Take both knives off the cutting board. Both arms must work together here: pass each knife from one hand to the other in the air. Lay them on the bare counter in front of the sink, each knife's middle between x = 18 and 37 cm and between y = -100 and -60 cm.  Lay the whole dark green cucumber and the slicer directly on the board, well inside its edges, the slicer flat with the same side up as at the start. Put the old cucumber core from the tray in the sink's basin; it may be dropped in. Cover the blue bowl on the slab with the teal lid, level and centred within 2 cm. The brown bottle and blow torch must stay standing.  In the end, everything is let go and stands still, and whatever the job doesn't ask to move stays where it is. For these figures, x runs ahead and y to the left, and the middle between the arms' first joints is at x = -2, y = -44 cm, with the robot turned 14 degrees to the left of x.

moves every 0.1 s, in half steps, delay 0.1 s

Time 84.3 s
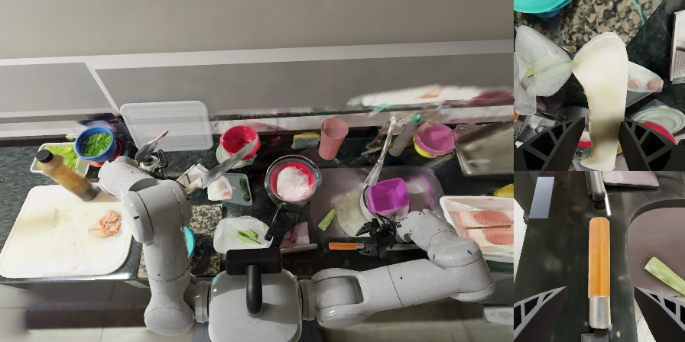C559 R603775331443582501500499600063e615662284 L445729362550586514455512588039e456629304

L580530460491550522490e559504489
L554524466493536516490e542504490
L529514477496520510490e526504495
L512506493498508504490e510502498
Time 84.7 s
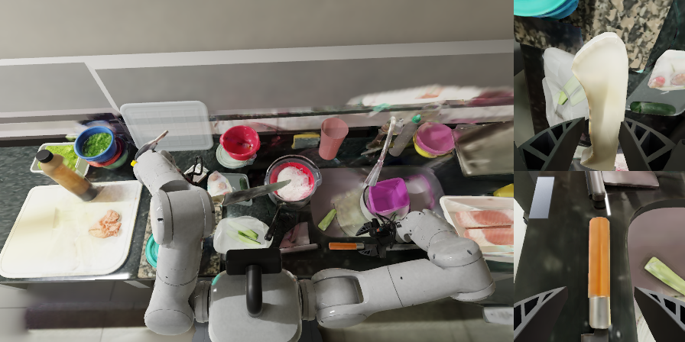C559 R603775331443582501500499600063e615662284 L457734356540591497478512597039e465630302

hold
hold
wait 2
R497488512e496492502
R488454544504500496500e484472507
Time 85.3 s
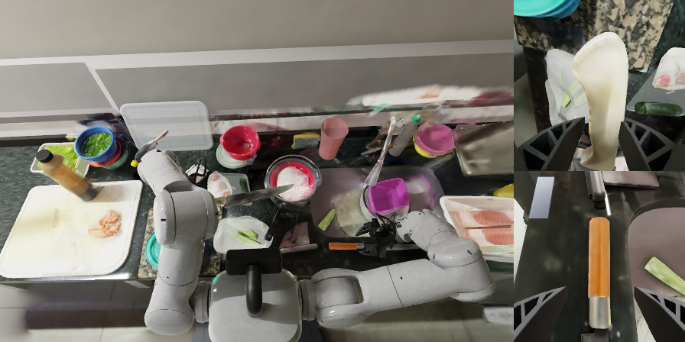C559 R602774332442582500500499600063e614659285 L457734355540592497479513597039e466630302

R470410583508498490500e465444510
R439370605510494490500e447424516
R401346608508490490500e429414519
R362340586504484492500e413410520
